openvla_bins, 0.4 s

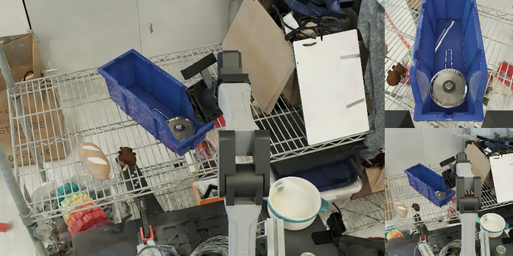R 25 -26 1321, -49 10 86, 72 -50 47, 26. Camera 1116, 0 -67 -74

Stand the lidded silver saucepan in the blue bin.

done
